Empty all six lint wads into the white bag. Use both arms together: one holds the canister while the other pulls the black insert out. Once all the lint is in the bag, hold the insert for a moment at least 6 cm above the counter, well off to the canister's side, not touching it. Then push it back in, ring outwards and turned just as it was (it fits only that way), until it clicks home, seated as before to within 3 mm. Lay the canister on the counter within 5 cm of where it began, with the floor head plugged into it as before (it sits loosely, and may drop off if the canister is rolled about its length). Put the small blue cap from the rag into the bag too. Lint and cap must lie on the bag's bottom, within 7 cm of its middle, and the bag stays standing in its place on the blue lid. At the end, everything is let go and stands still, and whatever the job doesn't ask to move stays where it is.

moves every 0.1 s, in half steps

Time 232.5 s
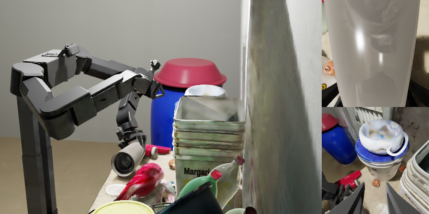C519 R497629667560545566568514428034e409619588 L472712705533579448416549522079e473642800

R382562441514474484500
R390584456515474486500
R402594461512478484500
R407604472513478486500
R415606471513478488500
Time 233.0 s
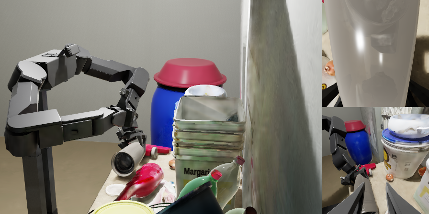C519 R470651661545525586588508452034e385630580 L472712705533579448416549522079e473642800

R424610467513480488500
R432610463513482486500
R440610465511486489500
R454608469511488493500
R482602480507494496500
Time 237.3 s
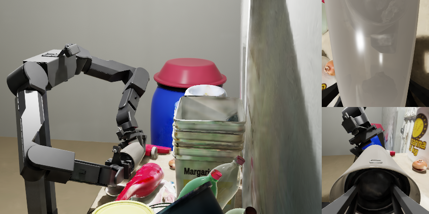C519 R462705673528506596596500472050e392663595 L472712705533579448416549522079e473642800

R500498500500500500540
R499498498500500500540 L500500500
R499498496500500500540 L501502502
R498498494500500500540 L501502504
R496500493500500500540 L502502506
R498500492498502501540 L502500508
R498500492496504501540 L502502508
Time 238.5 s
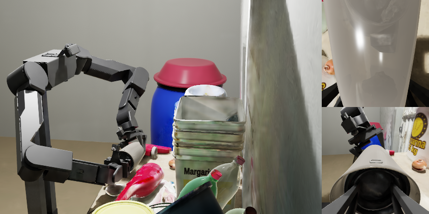C519 R461704674531508595595500469050e391663594 L472712706532579448416549523079e473642801

R500502485500500500540 L503502503
R502502485502498499540 L503502503
R503504482500498500540 L503502503
R503506487500496500540 L505502505
R500510485500496500540 L507504504
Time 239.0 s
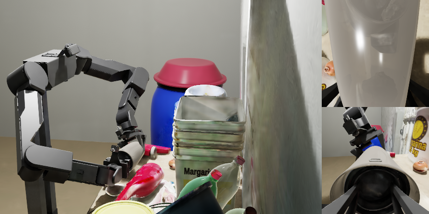C519 R460704674529504596596501471050e391663594 L471711706531578446416549523079e473642801

R502508485496500501540 L508504506
R502508485494504502540 L508504506
R503506487494506502540 L508504506
R502506483494506502540 L505504505
R501502481494506502540 L503502503
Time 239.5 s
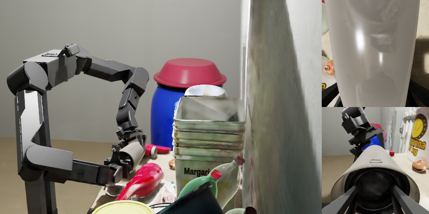C519 R461704674530507595595500470051e391663594 L472711706532579447416549523079e473642801

R499502480494508502540
R498502478496506501540
R499504475498502501540
R501504475498502501540
R502504477498502501540
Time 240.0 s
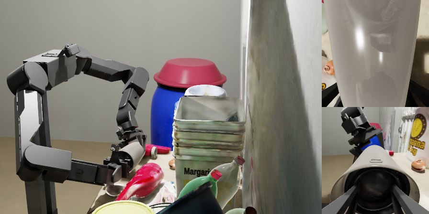C519 R461704674531507595595500469051e390663594 L472712706532579447416549523079e473642801

R500504477498502501540
R502504477496502499540
R502504479496502499540
R501504481496502501540
R501504487498502501540
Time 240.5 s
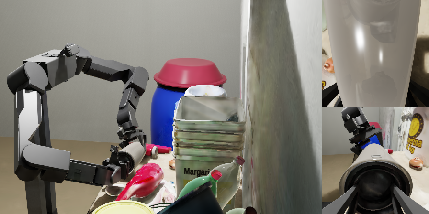C519 R460704671532508594595500468051e389662593 L473712707533579448416549522079e473642801

R502502501500500500540 L496498493
R502502506500500500540 L493498491
R501502504500500500540 L494498493
R501502504500500500540 L494498493
R502502501500500500540 L494498493
R501500502500500500540 L494498493
R501502502500500500540 L496498495
R499500502500500500540 L497498497
R501502502500500500540
R501500502500500500540
R498500494502498499540
R494498487504496499540
R493500475502496499540
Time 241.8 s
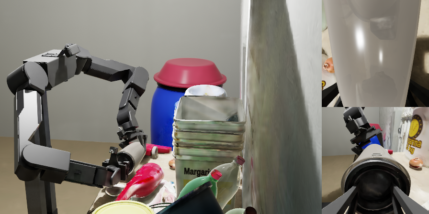C519 R460704669531506595595500469051e389661593 L473712708533579448416549522079e473642801

R492498469500496500540
R491496459500496500540
R488494447498496501540
R486496435497500503540
R488492433496502501540
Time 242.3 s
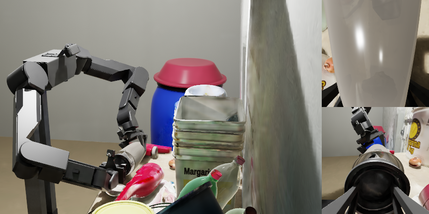C519 R456703660527504596596501473051e388657590 L473712707533579448416549522079e473642801

R487490423494502502540
R485484415494502502540
R485476407490504501540
R482472403488504501540
R481458416492504500540
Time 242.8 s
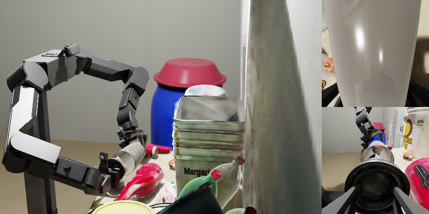C519 R451698641527510596596501473051e382646584 L473712707533579448416549522079e473642801

R485448430496504499540
R494416464499504498540
R505388488498506499540
R507354511502504493540
R506346515502504491540
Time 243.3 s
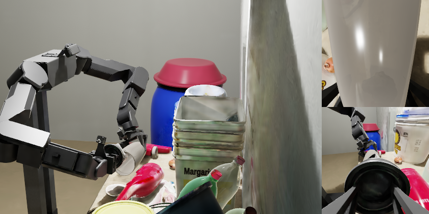C519 R453677634534513593594503466051e375633579 L473712707533579448416549522079e473642801

R502348516500504494540
R501354518499502496540
R500360521499502496540 L499504498502498499490
R504360522501504496540 L499506496502496499490
R515366531499506496540 L499506488
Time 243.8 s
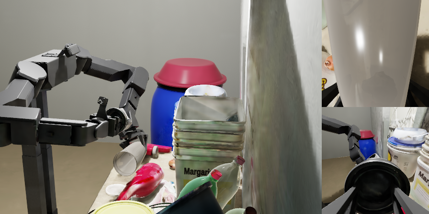C519 R458642637541513590591503458051e371619577 L474712708535579450416550521079e473642801

R529372538499508496540 L493508483499498502490
R548388553501508496540 L490506480499496502490
R566404565501508496540 L489504476
R582428585501504498540 L486502471499500502490
R589440590501504498540 L486502473
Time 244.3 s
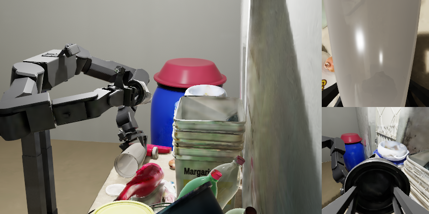C519 R477619648554515583584501445051e382614579 L474712705536580452415550518079e474644798

R594454586504506499540 L486504473
R599460581503508497540 L489504474
R606466575501510498540 L488502472496500501490
R612466567499514498540 L486502473
R614464566499514498540 L486504473
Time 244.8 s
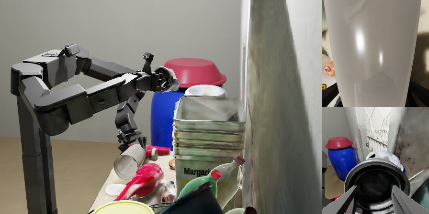C519 R504612667562514577577501437051e410613588 L473712701537579452415550517079e474645795

R612462569499514498540 L486504471
R612468567500514500540 L486504471
R609474565500514500540 L486502471
R594492555500512500540 L486504471
R575506548500506500540 L488504470
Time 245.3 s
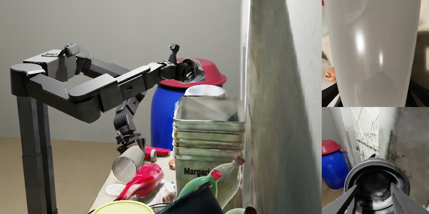C519 R529608684570515570571501429051e433610605 L472712697537579451415550517079e475647791

R563520541500504500540 L490504478
R562526537500504500540 L492502486
R555536543500502500540 L491502490
R554544545500502500540 L492504492
R546540539501502502540 L491504490
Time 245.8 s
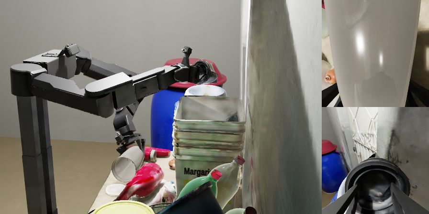C519 R542614695571513569570499428051e443611618 L472712696537579451415550517079e475647789

R542542532501502504540 L491504490
R527526513481498483540 L492502492
R513510501461494463540 L492502494
R504506493447492450540 L496502499
R504482491439490438540 L496502499
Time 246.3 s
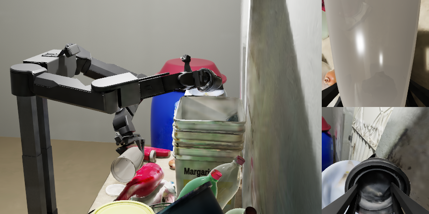C519 R547621699571514569567456440051e447608625 L471713695537579450415550517079e475648788

R501480496437488438540
R498488494435488439540
R495496497438488442540
R490494503441486444540
R488494503441486446540
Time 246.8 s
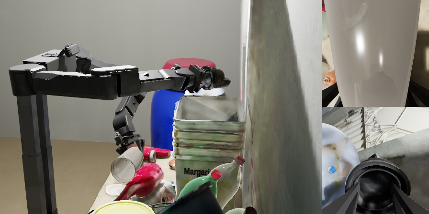C519 R548620698572514568529405489051e447597628 L471713695537579450415550517079e475648788

R490494503441488446540
R490486503441486446540
R491478505441486446540
R493472504443488445540
R494472508444488449540
